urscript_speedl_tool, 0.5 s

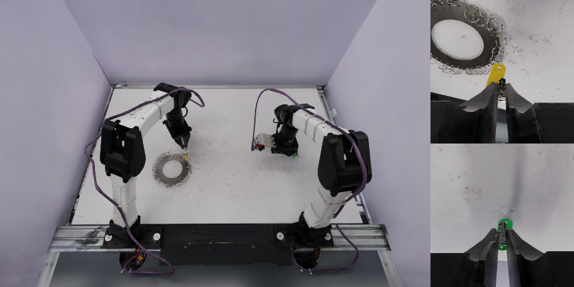R 298 783 430, 2 100 -5, -7 5 100, 7. L -131 743 446, -1 100 -5, 88 3 47, 7. Camera 851, 0 86 52, 100 0 0

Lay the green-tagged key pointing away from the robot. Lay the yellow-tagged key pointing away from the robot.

speedl(in_tool([0.018, -0.064, -0.015, -0.01, 0.00, 0.46]), a=5) # right
rq_move(255) # right
speedl(in_tool([-0.041, -0.139, 0.016, -0.01, 0.00, 0.27]), a=5) # left
rq_move(255) # left
